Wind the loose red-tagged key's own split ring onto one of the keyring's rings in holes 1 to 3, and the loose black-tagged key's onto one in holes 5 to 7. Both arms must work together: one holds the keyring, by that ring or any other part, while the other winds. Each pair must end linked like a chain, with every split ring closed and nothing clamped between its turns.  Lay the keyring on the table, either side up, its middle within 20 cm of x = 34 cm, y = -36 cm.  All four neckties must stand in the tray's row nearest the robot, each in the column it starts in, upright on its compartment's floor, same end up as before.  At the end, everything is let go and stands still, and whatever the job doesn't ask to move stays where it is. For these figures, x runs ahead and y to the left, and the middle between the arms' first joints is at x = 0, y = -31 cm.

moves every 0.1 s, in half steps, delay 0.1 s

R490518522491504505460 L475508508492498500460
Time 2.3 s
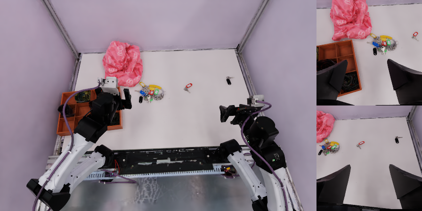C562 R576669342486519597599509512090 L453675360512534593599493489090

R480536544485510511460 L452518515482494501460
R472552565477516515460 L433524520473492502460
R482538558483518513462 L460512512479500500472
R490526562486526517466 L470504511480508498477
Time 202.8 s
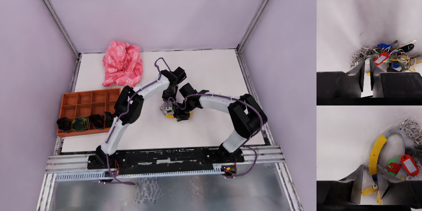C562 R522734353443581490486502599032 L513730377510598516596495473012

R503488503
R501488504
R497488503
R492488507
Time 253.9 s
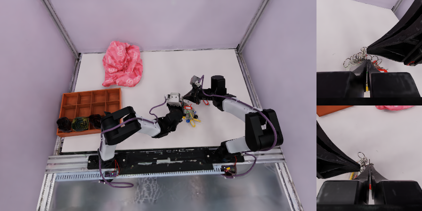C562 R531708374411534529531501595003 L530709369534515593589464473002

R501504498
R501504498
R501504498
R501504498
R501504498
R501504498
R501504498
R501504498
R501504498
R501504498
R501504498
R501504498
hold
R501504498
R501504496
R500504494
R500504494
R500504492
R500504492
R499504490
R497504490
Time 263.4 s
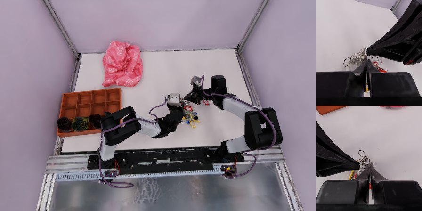C562 R532710374410535526530504595003 L530709369534514593589464473002

R499492504
R499492504 L503502497
R499492502 L504502499
R499494502 L504502499
R499494502
R499492502
R499494504
R499494504
R499494502 L501504498
R499494502 L501504498
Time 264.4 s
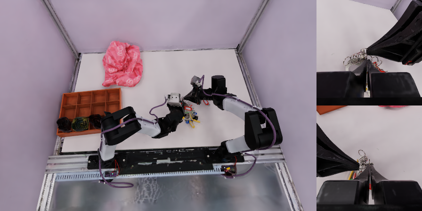C562 R532709374410535527530503595003 L531709369534514593589464473002

R500496500 L499506498
L499506498
L499506498
L499506498
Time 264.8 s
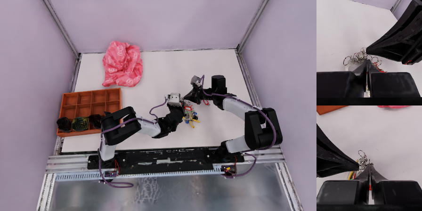C562 R532709374410535527530502595003 L531709369534514593589464473002

L499506498
L498506501
L499506498
R500500500 L499506498
R500498500 L499506498
R501498498 L498506501
L498506501
R501496498 L499504498
L499504498
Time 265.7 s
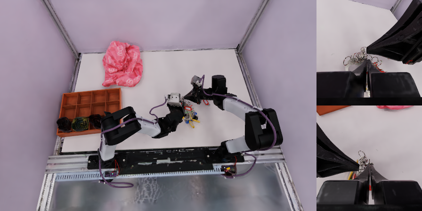C562 R532708374410534528530501595003 L531709369534514593589464473002

L499504498
R501500496 L499504498
R501500496 L499504498
R500500494 L499504498
R500502494 L498504501
R500504492 L498504501
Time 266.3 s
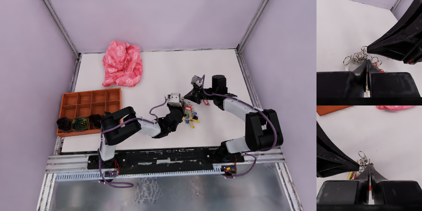C562 R532708374410534528530501595003 L531709369534514593589464473002

R500504494 L498504501
R500506494 L499504498
R500506494 L499504498
R500506494
R500506494 L498504501
R500506494
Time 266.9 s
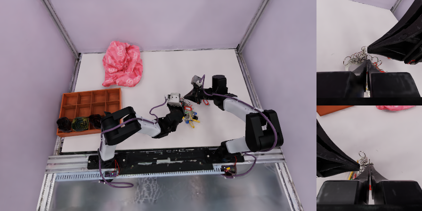C562 R532708374410534528530501595003 L531709369534514593589464473002

R499504496
R499504496
R499504498
hold
hold
R501504498
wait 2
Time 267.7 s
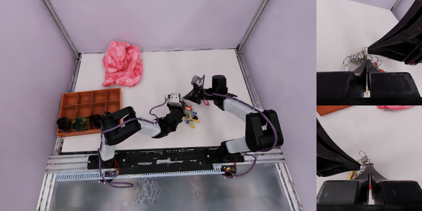C562 R532708374410535528530502595003 L531709369534514593589464473002

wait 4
R498500499
R498502499
R497502497
hold
R499502496
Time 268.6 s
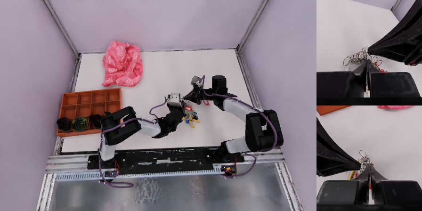C562 R532708374410534528530501595003 L531709369534514593589464473002

R499502496
R498502494
R498502494
R498502492
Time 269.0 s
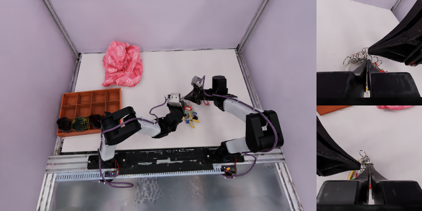C562 R532708373410534528530500595003 L531709369534514593589464473002

R496504495
R496504495
R496504495
R496504495
R496504495
R496504495
R496504495
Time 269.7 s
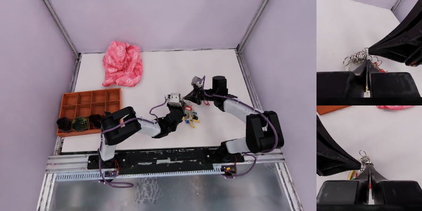C562 R532708373411534529530500595003 L531709369534514593589464473002

R496502495
R499502496
R499502496
R499500496
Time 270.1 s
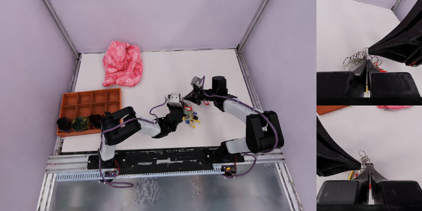C562 R532708373411535529531501595003 L530710369534515593589464473002

R499500496
R499500496
R499500496
R499500496
hold
R499500496
hold
R500500500
R501500504
R502500508
R504500511
R505500515 L501498504
R504500520 L500498508
R505500524 L503496510
R508498527 L504494513
R509498529 L505494515
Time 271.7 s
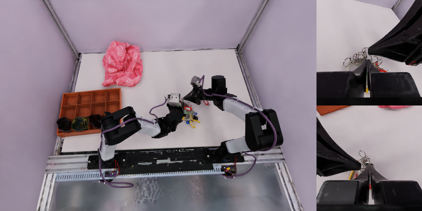C562 R531709374410535527530503595003 L530710369534515593590465473002

R509496531 L507492517
R510496533 L506492521
R509494535506502498498 L507490523
R509494537508502498498 L510488524
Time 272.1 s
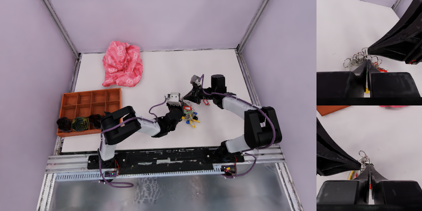C562 R531710375410535525529506596003 L530711370535516592589465472002

R510492539510502497498 L510488524
R512490540510502499498 L510486526
R513490542512502498498 L511484528
R512488538513502500498 L510482524
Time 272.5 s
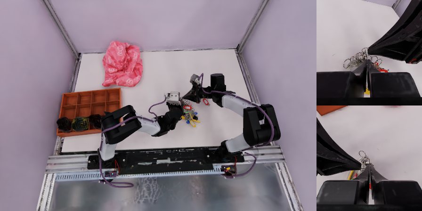C562 R531710376410536524529508595003 L530711372535517592589465472002

R509486537515502500498 L510480520
R508484533515502500498 L511480515505498496499
R508482533515502500498 L511480515505498496499
R508482533515502500498 L511480515505498496499
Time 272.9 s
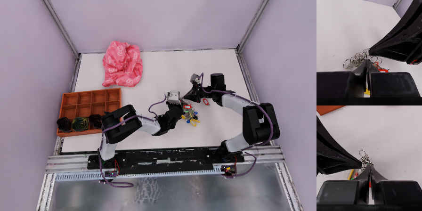C562 R532711376410537524529508595003 L530711372535517592590465472002

R508482533515502500498 L510480514505498496499
R506486527513502500498 L505480511503498495499
R505490522510502499498 L503484503
R505492515510502499498 L502488499
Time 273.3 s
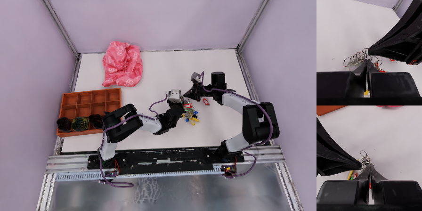C562 R532709379410536525529506595003 L531710374534516593590465473002

R504494513508502500498 L503490497
R504494511506502500498 L501490498
R501496510 L502490499
R500496506 L502490499
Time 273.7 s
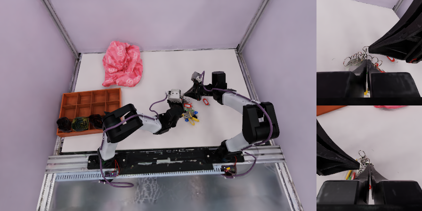C562 R533709380410535527530503595003 L531710374534516593590465473002

L502490499
L502490499
L500492500
L500492500
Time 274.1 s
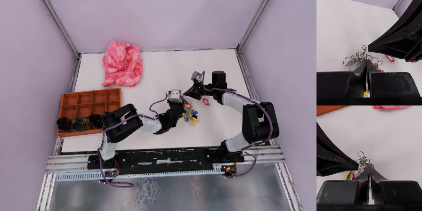C562 R533708380410534527530502596003 L531710375534516593590465473002

L498492501
L498492501
L498494501
L500492500
L500494500
L500494500
L500494500
L498494501
L498494501
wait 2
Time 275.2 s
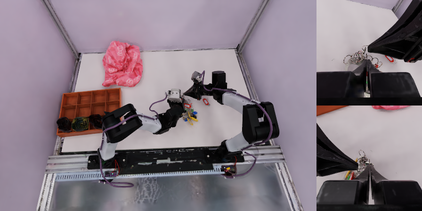C562 R533709380410535527530502595003 L531709375534515593589464473002

hold
L500504500
L500504500
L500504500
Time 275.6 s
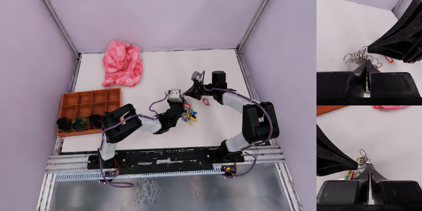C562 R533709380410535527530502595003 L531709375534515593589464473002

L500504500
L500504500
L500504500
hold
hold
L500504500
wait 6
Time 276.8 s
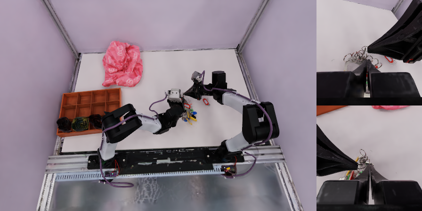C562 R533709380410535527530502595003 L531709375534515593589464473002

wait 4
L500504500
L500504500
L500504494501500504499
L501506489502500508499
L500506487503500510499
L499508484504500511499
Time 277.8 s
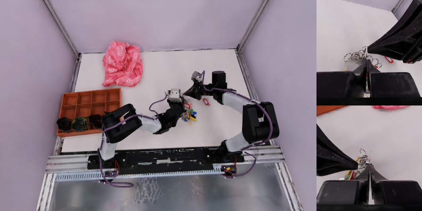C562 R533709380410535527530502595003 L531709375533514593589464473002

L502508479505502515499
L503510474505502517499
R501502496 L502512472503502518499
R501502491 L502514472503502518499
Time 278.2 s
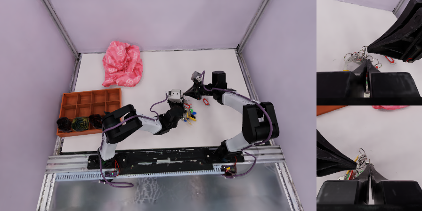C562 R533709380410535527530502595003 L531708373532513594591467473002

R500504487 L500516473502504520499
R501504483 L500518473502504520499
R502506479 L499520471503504522499
R505508475 L499520469503504522499
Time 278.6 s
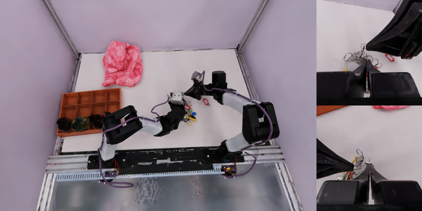C562 R533708380410534528530501595003 L531708372532513594592471473002

R504512474 L499522469503504524499
R504514474 L497522470501504525499
R503514474 L495524470501504525499
R503512476 L494526468501504525499
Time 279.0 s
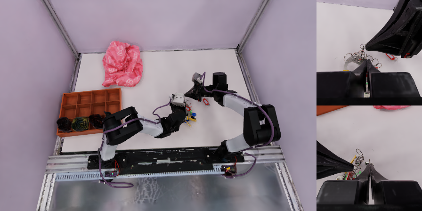C562 R533709378410535527530502595003 L532708369531512594593475472002

R503510476 L494526473501504523499
R503510476 L493526477498504521499
R503512476 L492526481498504520499
R503512476 L492526481497504518499
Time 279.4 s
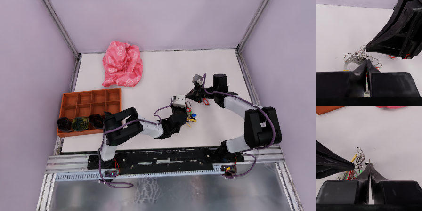C562 R534709375410535528530502595003 L532707368531512594593478472002

R502512480 L492526481497502518499
R502510485 L492526481497502518499
R501508489 L493526483496504516499
R500510492 L494526487496504516499
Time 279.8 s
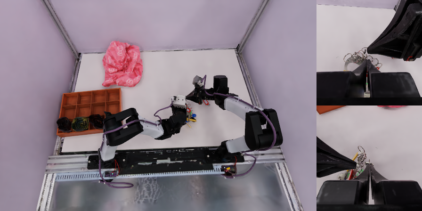C562 R534709374410535527530502595003 L532708367531512594594480472002

R500510492 L495522491497504511499
R500508492 L498518492497504509499
R499502496 L502512493497504505499
R498496501 L503506497
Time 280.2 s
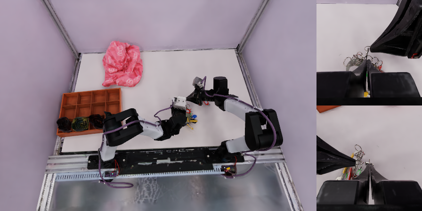C562 R534711373411535528531503595003 L530711366530515594595485472002

R498496501 L506498498
L504496501
L504496501
L504496501
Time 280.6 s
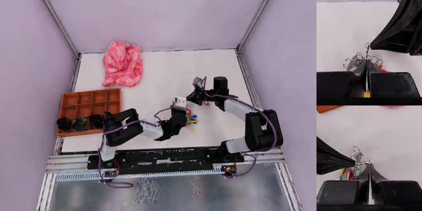C562 R534710373410535528530502595003 L530711366530516594595486472002

L504496501
L502496501
L502496501
L502496501
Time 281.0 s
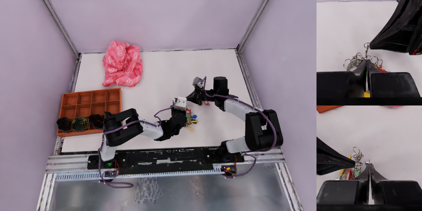C562 R534710373410535528530502595003 L531711366531516594595486471002

L502496501
L501496502
L501494502
L501496502
L501494502
L501496502
L501496502
R498502499 L501496502
R496504499 L501496502
R495504497 L501496502
R494504500 L501496502
R494504502 L501496502
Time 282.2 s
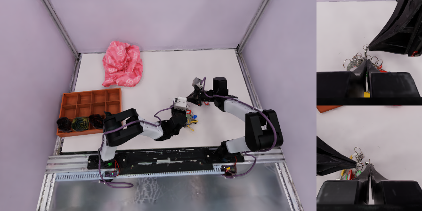C562 R533711372410535527530503595003 L531711366532516594595486471002

R493502504 L501496502
R495502504 L501496502
R495500504 L501496502
R497500503
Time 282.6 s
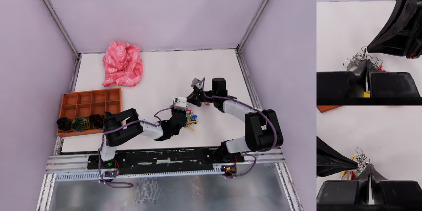C562 R532711372410535527530503595003 L531711366532516594594486470002

R498500501
hold
R498498501
R498494501
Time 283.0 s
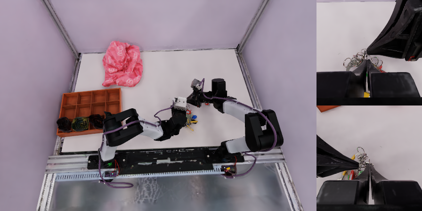C562 R532712371410535527530503595003 L531711366532515594594485470002

R496494501
R498494501
R496496501
R496498501
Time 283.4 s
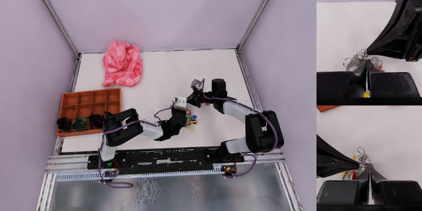C562 R532712371411535528531503595003 L531711366532515594594485470002

R496498501
R496498501
hold
hold
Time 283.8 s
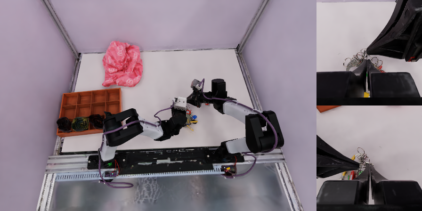C562 R532711371411535528531502595003 L531711366532515594594485470002

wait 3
R502500499
R502498499
hold
R504498499
R503496497
R504496499
R505494496
R505494496
R503494495
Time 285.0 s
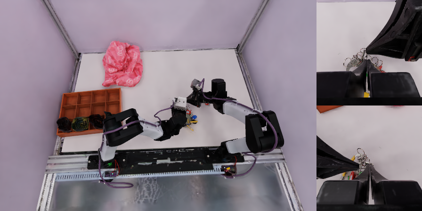C562 R532711371411535528531502595003 L531711366532515594594485470002

R502494493
R502496493
R504498493
R502498493
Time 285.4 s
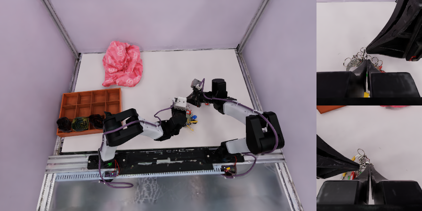C562 R532710371410534529531501595003 L531711366532515594594485470002

R503500495
R503502495
R503502495
R503502495
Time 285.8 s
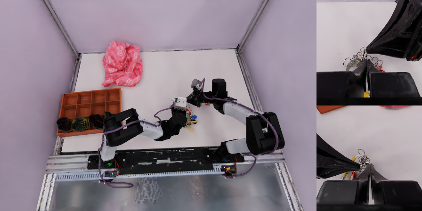C562 R532710371410535528531501595003 L531711366532515594594485470002

R503500497
hold
hold
hold
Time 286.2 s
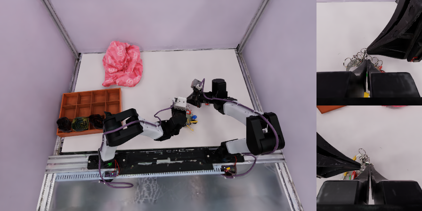C562 R532710370410535528530502595003 L531711366532515594594485470002

hold
hold
R501500498
hold
hold
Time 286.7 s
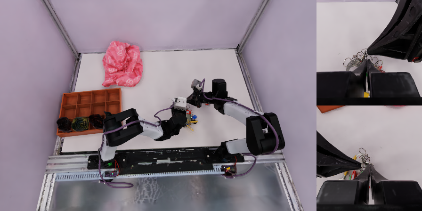C562 R532710370411535528530502595003 L531711366532515594594485470002

R502500499
R501500498
hold
hold
R499500498
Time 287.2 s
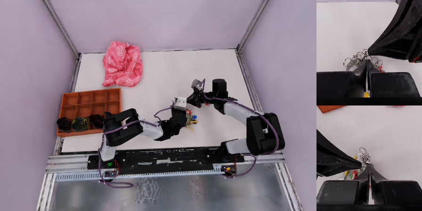C562 R532710370410535527530503595003 L531711366532515594594485470002

R499500496
R499500496
hold
hold
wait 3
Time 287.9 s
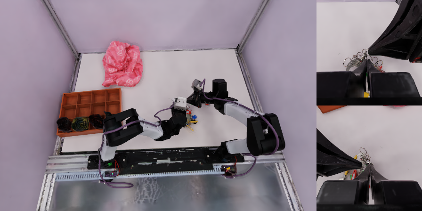C562 R532710370410535528530502595003 L531711366532515594594485470002

hold
hold
hold
hold
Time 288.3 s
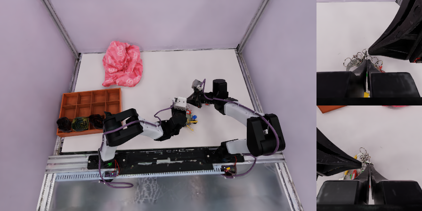C562 R532710370410534528530501595003 L531711366532515594594485470002

hold
R498504501
R498504501
R498504501
R496504501
R496504501
R496504501
R496504499
R496504499
R497502497
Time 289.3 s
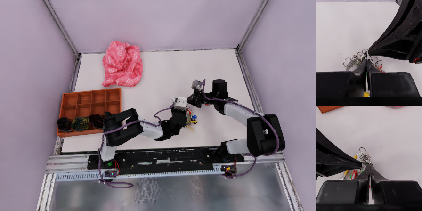C562 R532710370411535528531501595003 L531711366532515594594485471002

R497502497
R497502497
R497502497
R497502497
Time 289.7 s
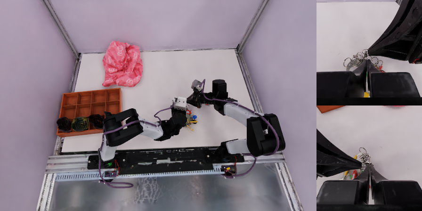C562 R532710370411535529531501595003 L531711366531515594594485471002

R499500496
R499500496
R499500496
R499500496
R499500496
R499500496
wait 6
R497502497
R497502497
R495502497
R495502497
R496502499
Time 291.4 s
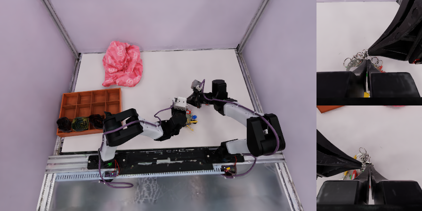C562 R532711370411535529531501595003 L531711366531515594595485471002

hold
hold
hold
hold
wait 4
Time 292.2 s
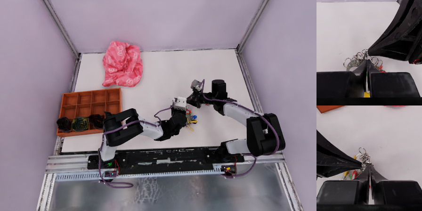C562 R532711370411535529531501595003 L531711366531515594595486472002

hold
hold
L504498499
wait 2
R501500498 L504498499501500502499
R503500497 L504498499502500506499
R503500497 L504498499503500510499
R505500496 L504498499504500513499
R507500496 L504498499505500515499
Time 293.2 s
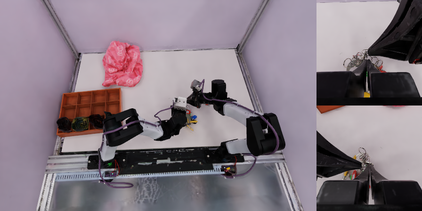C562 R532711370411535529531501595003 L531711366530516594595488471002

R506500494 L504498499507500515499
R508500493 L504498499507500515499
R508500493 L506498498507498515499
R510500493 L506498498507498515499
